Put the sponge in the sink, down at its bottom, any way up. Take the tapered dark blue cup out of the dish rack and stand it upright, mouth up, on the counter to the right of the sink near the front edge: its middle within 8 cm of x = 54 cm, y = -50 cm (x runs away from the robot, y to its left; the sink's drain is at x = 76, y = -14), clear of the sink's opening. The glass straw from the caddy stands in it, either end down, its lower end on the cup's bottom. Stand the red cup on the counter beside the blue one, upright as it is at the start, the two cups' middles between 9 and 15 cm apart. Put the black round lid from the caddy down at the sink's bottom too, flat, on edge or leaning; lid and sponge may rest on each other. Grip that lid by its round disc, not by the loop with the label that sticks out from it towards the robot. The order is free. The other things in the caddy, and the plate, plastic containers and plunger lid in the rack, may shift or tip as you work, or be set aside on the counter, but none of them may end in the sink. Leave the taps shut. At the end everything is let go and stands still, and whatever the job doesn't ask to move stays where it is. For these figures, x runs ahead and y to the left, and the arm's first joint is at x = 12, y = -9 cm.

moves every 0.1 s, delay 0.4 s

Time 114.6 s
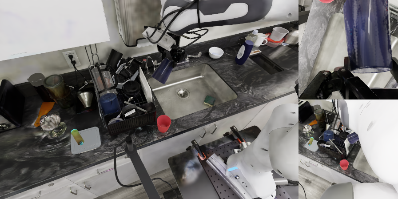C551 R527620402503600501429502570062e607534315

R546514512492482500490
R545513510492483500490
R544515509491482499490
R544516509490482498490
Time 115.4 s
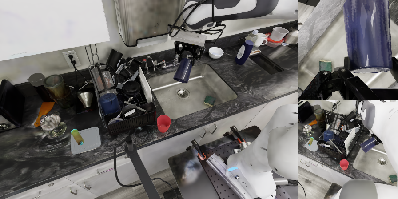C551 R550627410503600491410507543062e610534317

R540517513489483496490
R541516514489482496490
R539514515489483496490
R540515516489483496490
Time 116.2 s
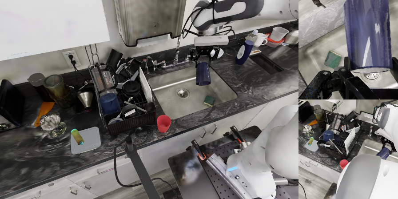C551 R574639417512597478401514508062e605536324

R543514516489483494490
R546514517489482494490
R548515517489482493490
R547513517489482493490
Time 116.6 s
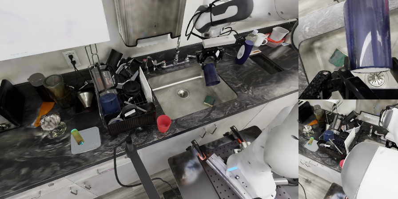C551 R586646422518595473402515488062e600539331

R549514517489482492490
R550514518489481492490
R548513518489482492490
R549514519489482493490
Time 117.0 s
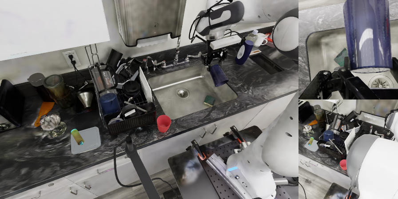C551 R598651426525592469406515470062e596542337

R549515520489481493490
R548515520490482493490
R549516521491481493490
R549517522491481494490
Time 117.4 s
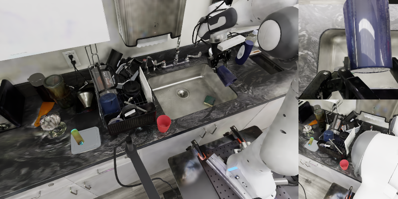C551 R608656429532589467412515455062e594545343

R547516521491482494490
R548517521490481494490
R548517521490481494490
R546517521490481494490
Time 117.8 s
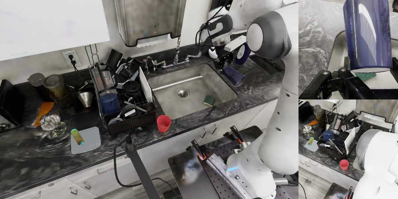C551 R622662434541585467423513438062e592550350

R546518521490482494490
R547519521490481494490
R546519521490482495490
R546523520491483495490
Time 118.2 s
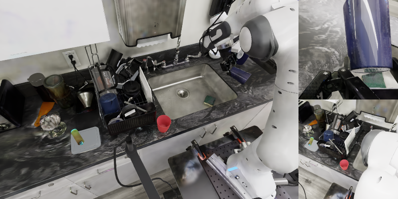C551 R634667439549581468435509424062e591554355

R544527520492484495490
R543531519492485495490
R534525516493488496490
R528529513495492496490
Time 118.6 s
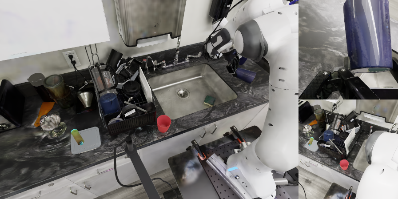C551 R644672442555578470447505415062e592558360

R523531512496495497490
R521531511497496497490
R519530510497497497490
R518526509498497497490
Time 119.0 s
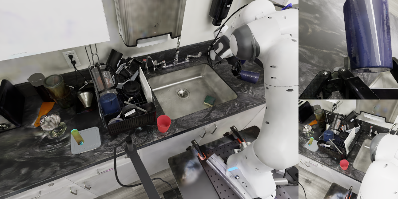C551 R654682446560575473458501409062e593565366

R514518507498498498490
R511515506498498498490
R509512506
R508512506
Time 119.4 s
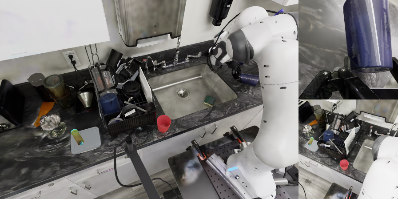C551 R657689447561574473459501409062e593569370

R508512505
R509513504
R509513504
R509513504
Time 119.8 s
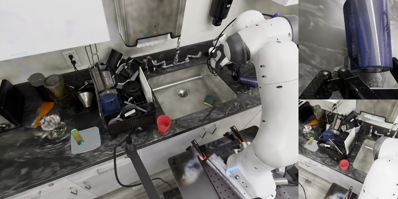C551 R658693448562574474460501408062e593572372

R508510504
R507508504
R506505503
R505504503
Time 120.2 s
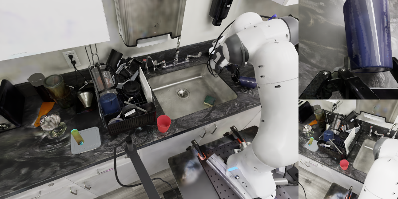C551 R659695448562574474461500408062e593574373

R505504503
R505504502
R506503502
R505502501
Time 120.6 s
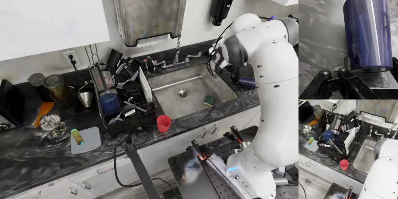C551 R659696448562574474461500408062e593575374

R503501500
R501501498
R500501497
R499501497
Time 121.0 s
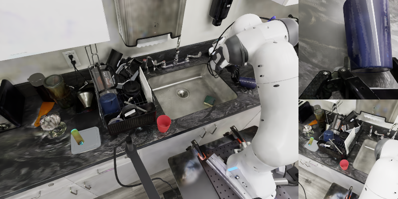C551 R660697449562574474461500408062e594576374

R499501497
R499501497
R499501497
R499501497
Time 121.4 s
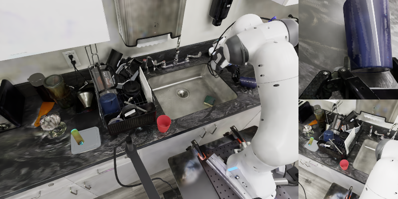C551 R661697450563573474462500408062e595576375

R499501498
R499501498
R499501498500500500526
R499501498500500500526
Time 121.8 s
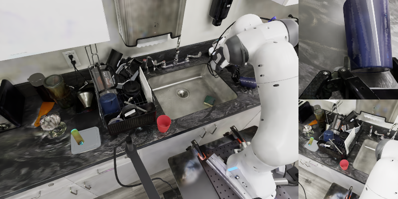C551 R661697449563573473461500408062e595576375

R499501498500500500526
R499500499500500500519
R499498501501500501510
R499497502
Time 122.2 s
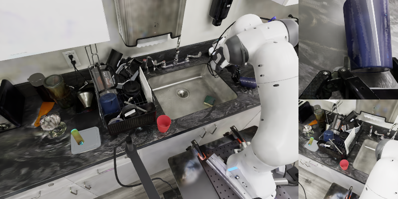C551 R661697449563573473461500408069e595576375

R499497502
R499497502
R499497502
R499497501
